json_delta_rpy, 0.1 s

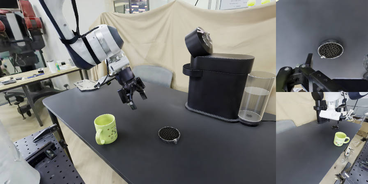R 474 -37 135, 14 -44 -89, 96 29 1, 84. Camera 101 -439 446, 61 67 -42, 72 -69 -7

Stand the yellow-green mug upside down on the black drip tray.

{"arm": {"position": {"x": -8.1, "y": 8.0, "z": -0.5}, "rotation": {"roll": -3.0, "pitch": -0.2, "yaw": -1.9}}}
